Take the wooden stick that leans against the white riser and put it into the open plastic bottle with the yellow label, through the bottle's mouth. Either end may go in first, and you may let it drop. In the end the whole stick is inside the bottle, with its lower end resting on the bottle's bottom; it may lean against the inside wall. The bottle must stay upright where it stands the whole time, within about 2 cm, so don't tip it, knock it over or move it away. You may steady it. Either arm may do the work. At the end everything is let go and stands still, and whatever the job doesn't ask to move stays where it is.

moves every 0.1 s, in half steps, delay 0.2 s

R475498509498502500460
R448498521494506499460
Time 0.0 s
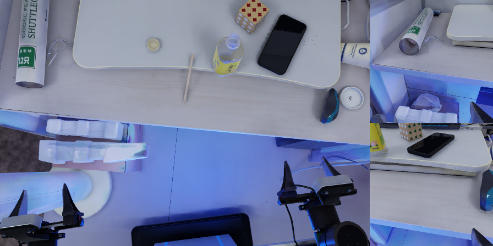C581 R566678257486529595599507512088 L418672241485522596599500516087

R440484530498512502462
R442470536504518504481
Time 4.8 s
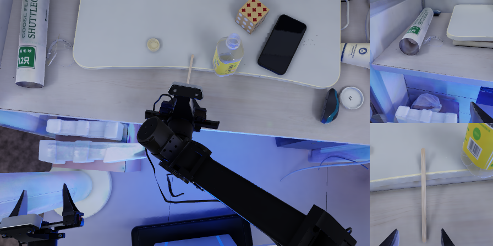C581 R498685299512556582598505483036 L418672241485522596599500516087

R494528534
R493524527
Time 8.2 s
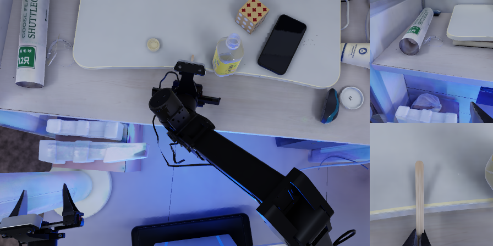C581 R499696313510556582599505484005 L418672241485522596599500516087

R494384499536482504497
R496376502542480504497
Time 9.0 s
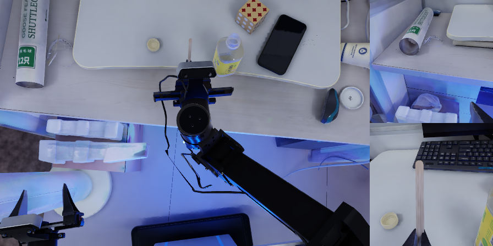C581 R499661313487520597599510511005 L418672241485522596599500516087

R517382508542476506497
R529388511540476504497
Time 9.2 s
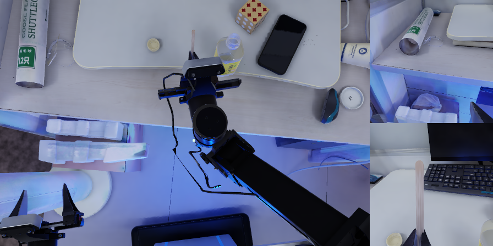C581 R500651314480508598598510519005 L418672241485522596599500516087

R537392512540476504497
R555406516542476504497
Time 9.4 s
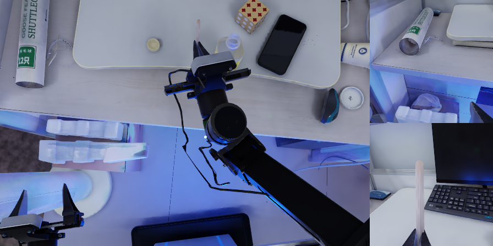C581 R503641315474495596596509526005 L418672241485522596599500516087

R567422517542474504497
R551452512530482503497
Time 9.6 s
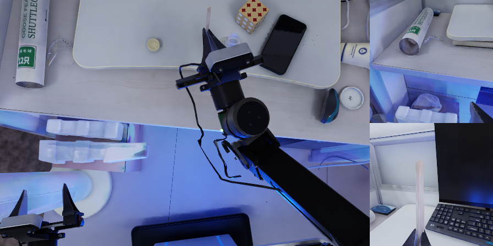C581 R508632318468484593594506534005 L418672241485522596599500516087

R526472501516488502497
R508490497508490501497
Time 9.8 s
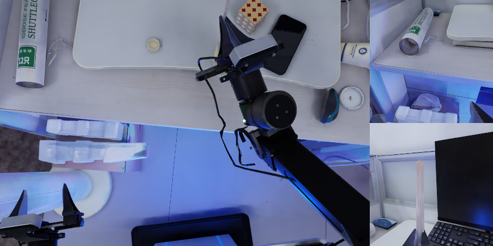C581 R515626320463473589592503540005 L418672241485522596599500516087

R508496501504492500497
R514494503504496502497
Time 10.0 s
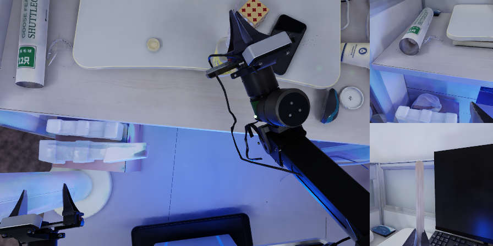C581 R517624320460469586590501543005 L418672241485522596599500516087

R514496501504496502497
R514498501504496502497
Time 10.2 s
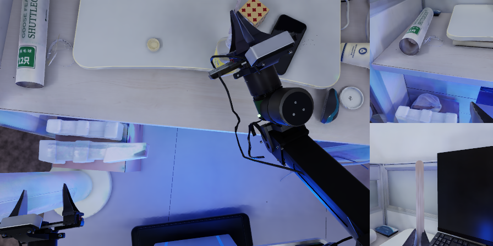C581 R518624321458468585590501544005 L418672241485522596599500516087

R508498501
hold
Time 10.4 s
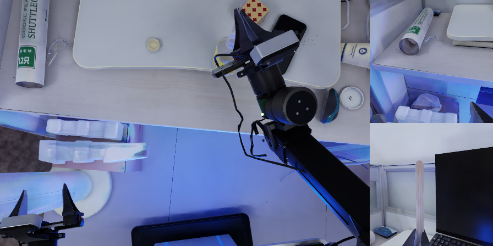C581 R520624321458467584589501545005 L418672241485522596599500516087

hold
hold
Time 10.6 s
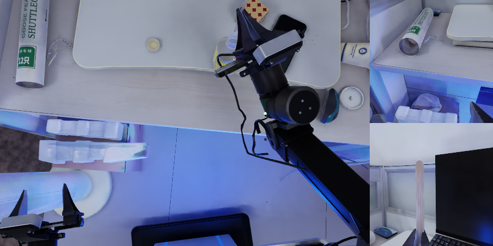C581 R520624321457466584589501545005 L418672241485522596599500516087

hold
hold
hold
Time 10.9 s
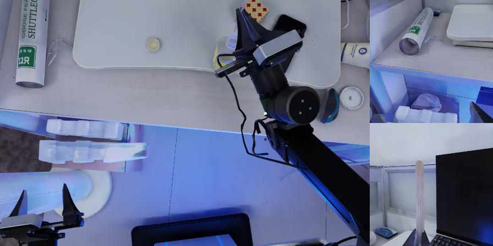C581 R520624321457466584589501546005 L418672241485522596599500516087

hold
R502506498
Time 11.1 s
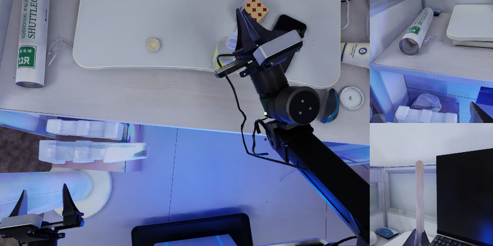C581 R520624321457466584589501546005 L418672241485522596599500516087

R507510495
R507520495
R504524496
